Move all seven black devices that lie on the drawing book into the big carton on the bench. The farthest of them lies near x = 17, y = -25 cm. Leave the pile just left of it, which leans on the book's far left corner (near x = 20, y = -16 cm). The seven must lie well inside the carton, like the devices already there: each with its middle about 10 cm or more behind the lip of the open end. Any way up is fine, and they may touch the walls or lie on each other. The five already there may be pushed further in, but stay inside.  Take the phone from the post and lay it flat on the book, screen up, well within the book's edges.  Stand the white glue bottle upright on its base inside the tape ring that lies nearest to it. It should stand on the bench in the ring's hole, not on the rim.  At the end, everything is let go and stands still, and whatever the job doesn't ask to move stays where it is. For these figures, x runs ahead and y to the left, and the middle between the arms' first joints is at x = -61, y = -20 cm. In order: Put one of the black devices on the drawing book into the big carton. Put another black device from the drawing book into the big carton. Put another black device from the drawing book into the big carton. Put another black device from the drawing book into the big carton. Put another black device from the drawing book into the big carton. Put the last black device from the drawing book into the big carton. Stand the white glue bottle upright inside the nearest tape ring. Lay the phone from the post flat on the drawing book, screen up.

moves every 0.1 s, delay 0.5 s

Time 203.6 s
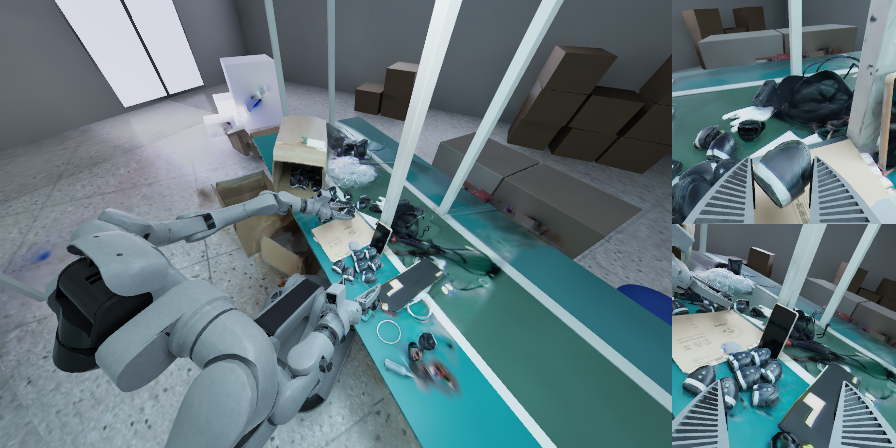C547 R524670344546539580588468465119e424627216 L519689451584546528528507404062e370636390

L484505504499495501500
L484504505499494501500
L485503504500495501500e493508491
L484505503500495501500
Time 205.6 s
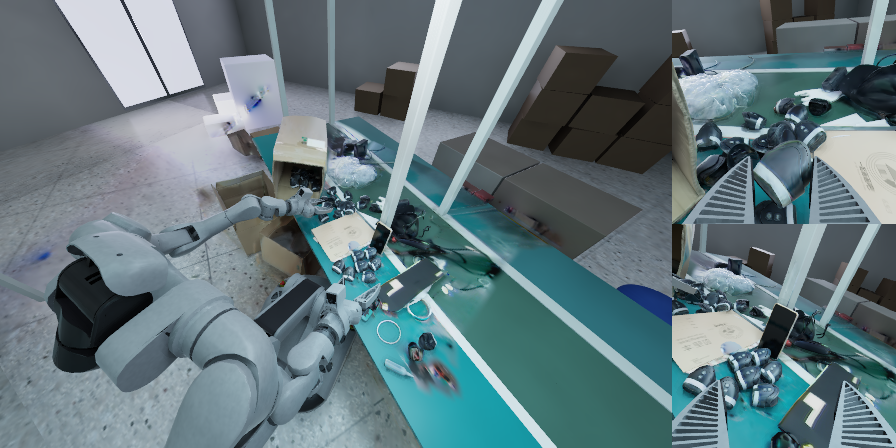C547 R524670344546539580588468465119e424627216 L491689464567548556560508421062e357644380

L485503503499495501500
L486503504500495501500
L486503504500495501500
L486503504500495501500
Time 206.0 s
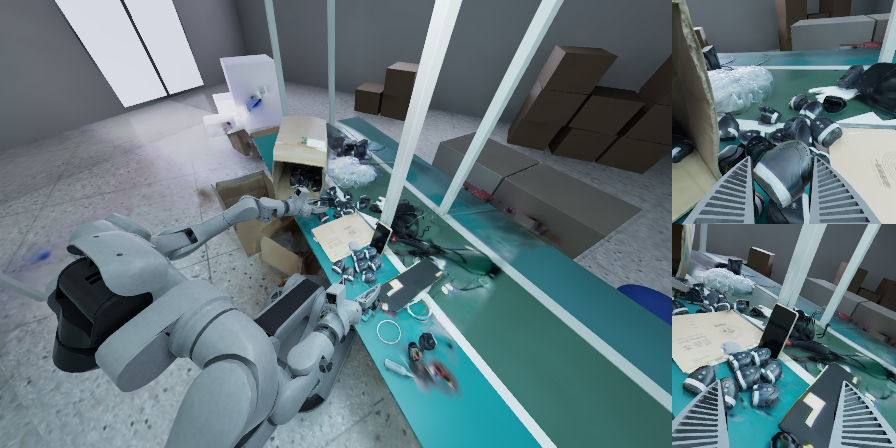C547 R524670344546539580588468465119e424627216 L485689466563549561566509425062e355646378

L486503503499495500500
L486504503499495500500
L485504503500495501500
L486504503500495501500
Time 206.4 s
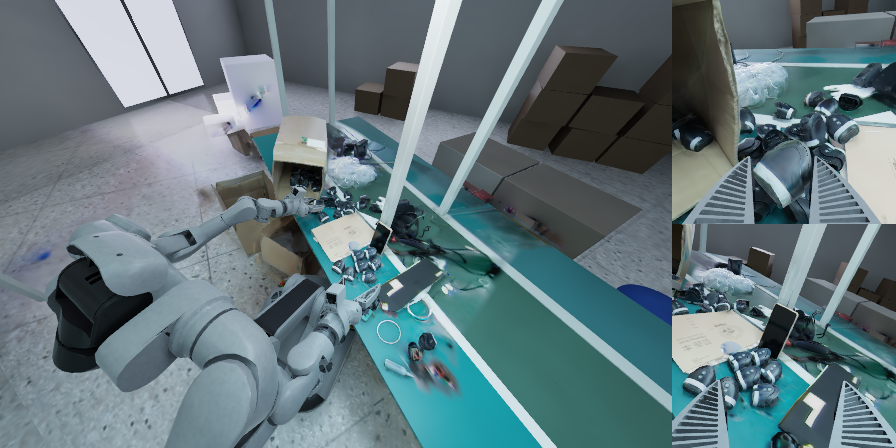C547 R524670344546539580588468465119e424627216 L480689469557549566571509430062e355647376

L486503504499495501500
L486503504499495501500
L486502504500495501500
L486503503500495500500
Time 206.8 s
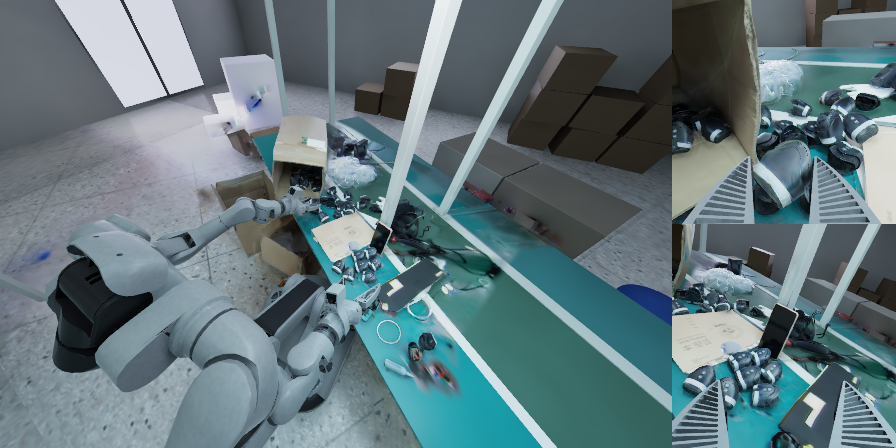C547 R524670344546539580588468465119e424627216 L474689471552549570576510436062e354649374

L485503503499495500500
L485502504499495501500
L486502504500495501500
L487503504500495501500
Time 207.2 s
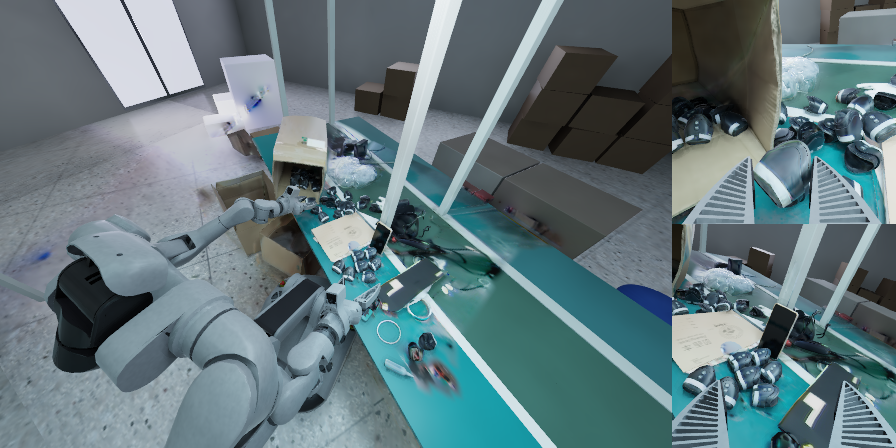C547 R524670344546539580588468465119e424627216 L468690474547550573581510442062e354650372

L487503505500495501500
L486503507500495501500
L485504507500495501500
L484504507500494501500
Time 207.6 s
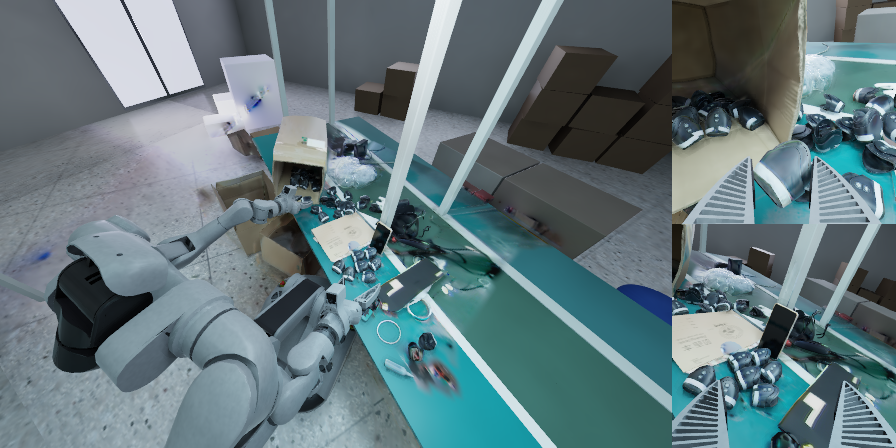C547 R524670344546539580588468465119e424627216 L463690476541550576585510448062e354652371

L484503508500494501500e505506494
L485502508500495501500
L486504506499495501500
L486505508500495501500
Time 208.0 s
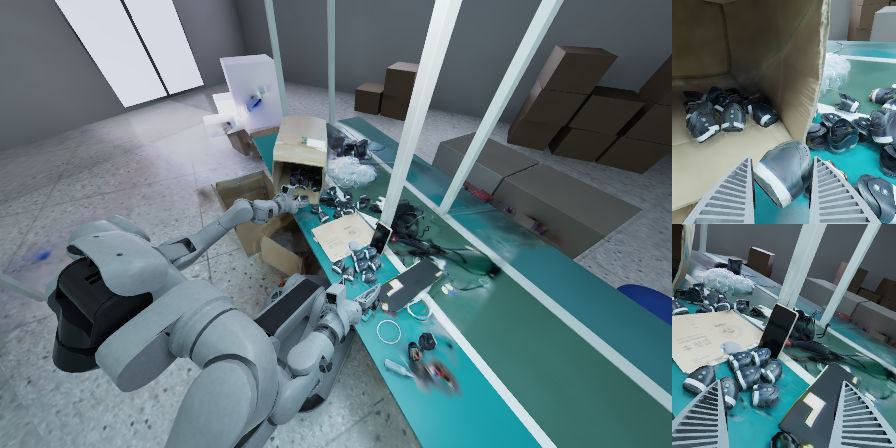C547 R524670344546539580588468465119e424627216 L458690478536550579588511453062e355653369

L488505510500495501500
L488502512500495501500
L489500513501495501500
L489501513501494501500
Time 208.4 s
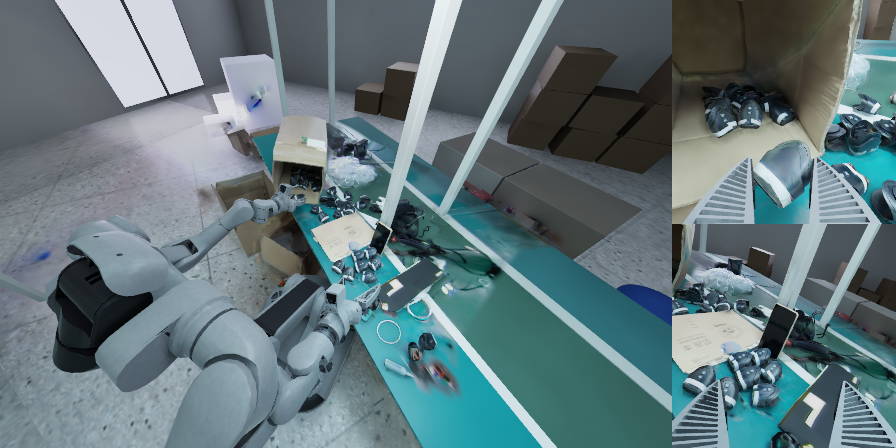C547 R524670344546539580588468465119e424627216 L452691482529550581591511460062e357654368

L489502512501494501500e512504498
L493501509500496500500e510504497
L497503509500498500500
L496504512500497501500
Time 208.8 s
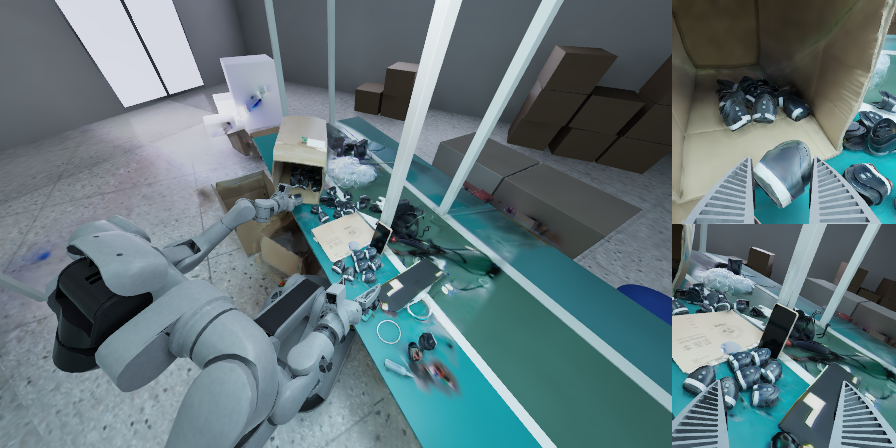C547 R524670344546539580588468465119e424627216 L448693485523551583593512466062e359655368

L496503514500497501500
L496502515501497500500
L496502515501496501500
L497503514501496501500e514500503
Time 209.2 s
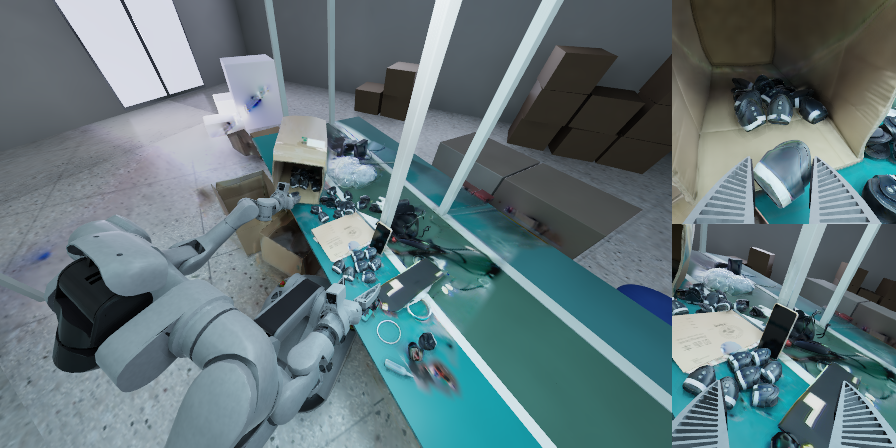C547 R524670344546539580588468465119e424627216 L444694490517551584595513473062e362656368

L496502514501497500500e513500503
L497504513500497500500
L497502510
L498499512
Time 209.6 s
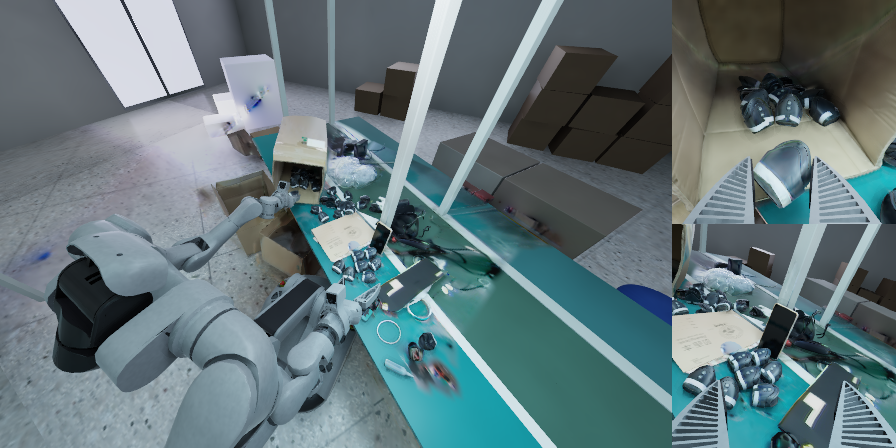C547 R524670344546539580588468465119e424627216 L442696495513551585596513477062e365655370

L498500514501498500500
L497500516
L499500515500498501500
L498500516
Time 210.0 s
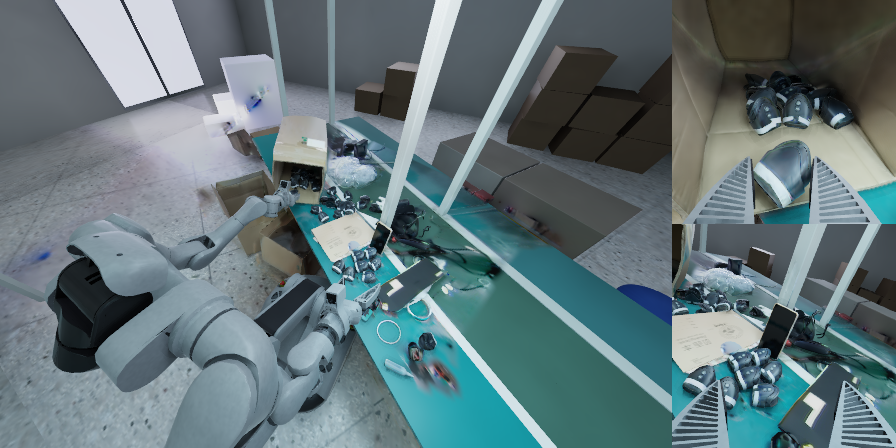C547 R524670344546539580588468465119e424627216 L441698500509551585597514481062e369654372

L499499516
L498499516501498500500
L497499516
L499499511
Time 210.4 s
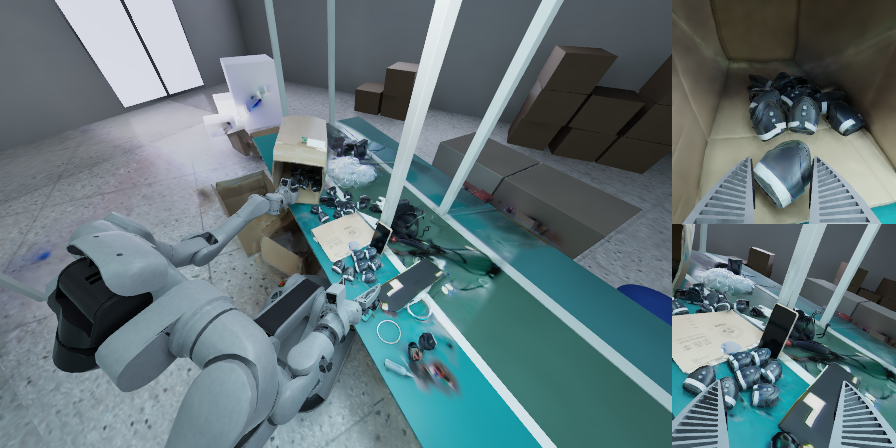C547 R524670344546539580588468465119e424627216 L440699505507551586598514483062e372653375

L499498511
L499498514
L498497517
L498497517
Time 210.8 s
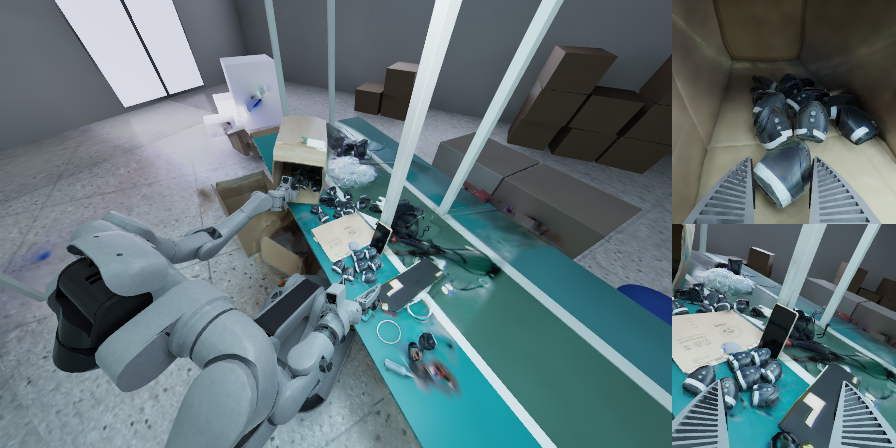C547 R524670344546539580588468465119e424627216 L439699511505552586598514486062e374650378

L498497515
L498497514
L498497513
L497497512
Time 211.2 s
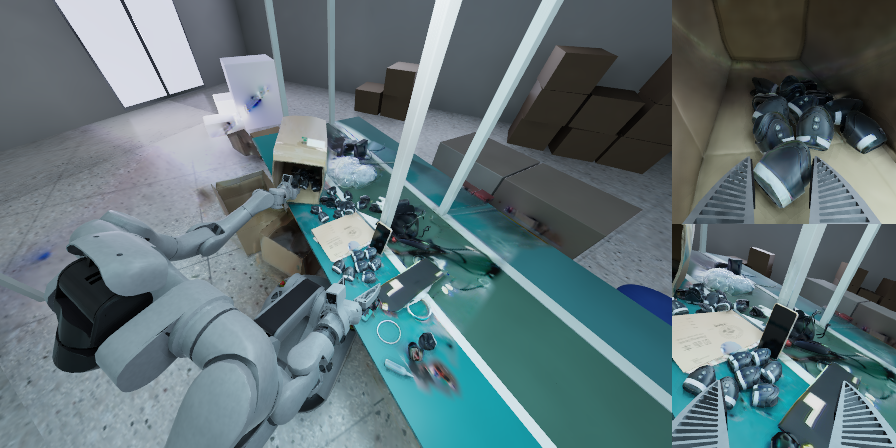C547 R524670344546539580588468465119e424627216 L439700515505552585598514486062e376647381

L497497511
L498497510
L498497509
L498498508
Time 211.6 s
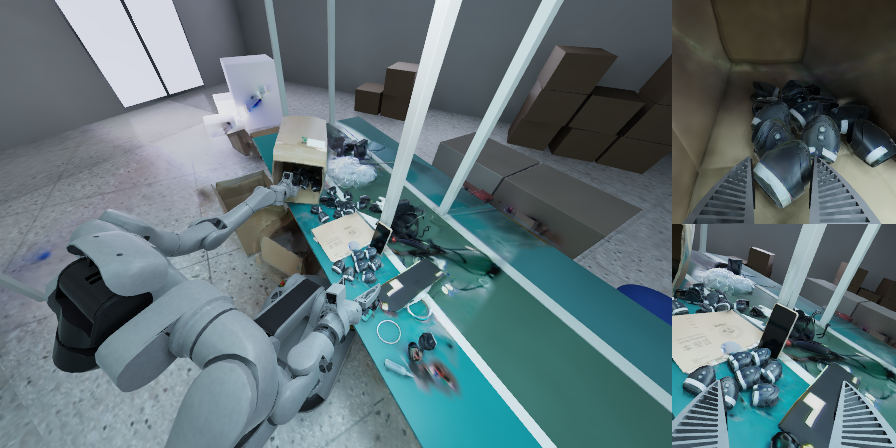C547 R524670344546539580588468465119e424627216 L439700521505552586598514486062e378643385

L498498507
L499498506
L499498506
L499498506
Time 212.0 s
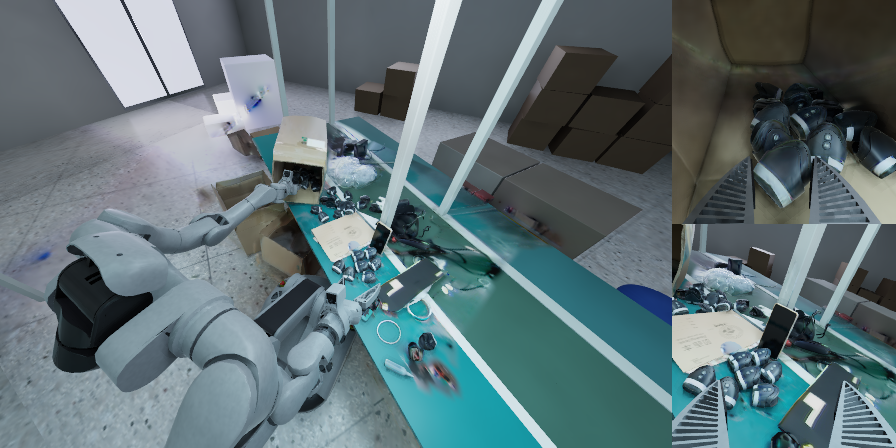C547 R524670344546539580588468465119e424627216 L439700524505551586598514486062e380641387

L499499506
L499499506
L500498505
L500498505
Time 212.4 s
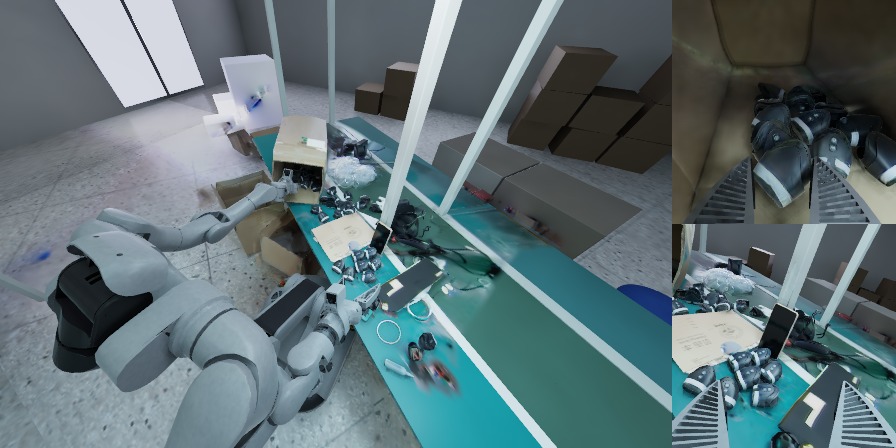C547 R524670344546539580588468465119e424627216 L439699527505551586598514486062e381639389

L500498505
L499498506
L499498506
L500498505
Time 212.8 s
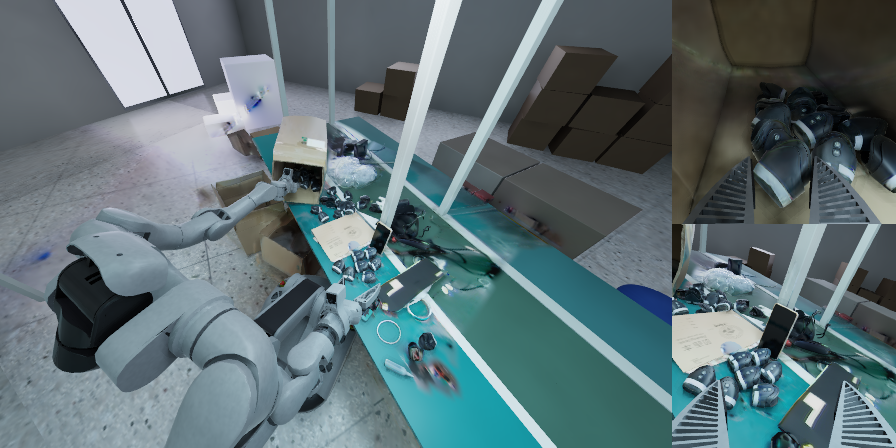C547 R524670344546539580588468465119e424627216 L438699529505551586598514486062e382637390

L500498503
L500499501
hold
hold
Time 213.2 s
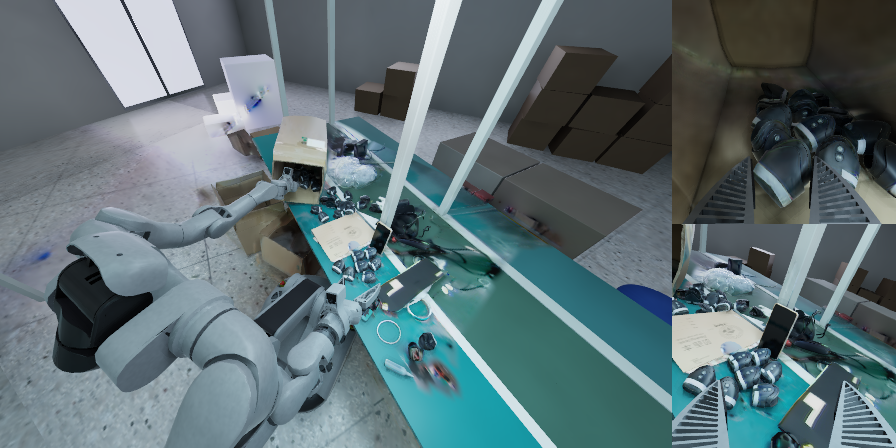C547 R524670344546539580588468465119e424627216 L438699530505551586598514486062e383635391

L500499500501500501517
L500500500501500501517
L500501500500500501511
hold
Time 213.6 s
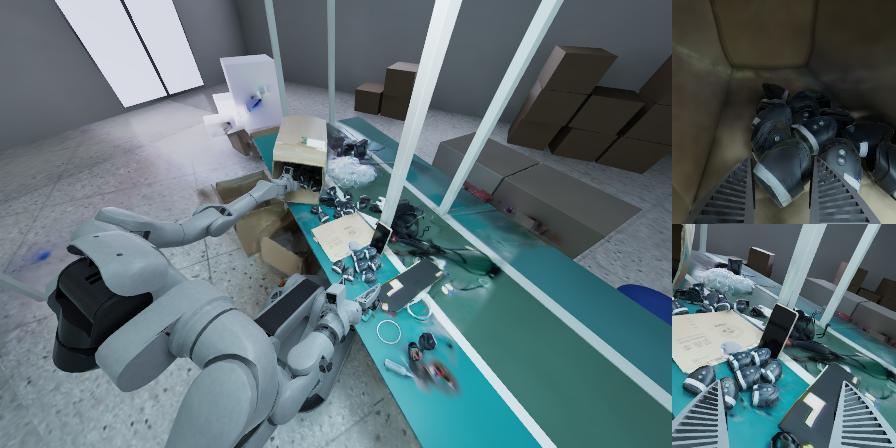C547 R524670344546539580588468465119e424627216 L438699531505551586598514486062e384634392

hold
hold
hold
L500497494
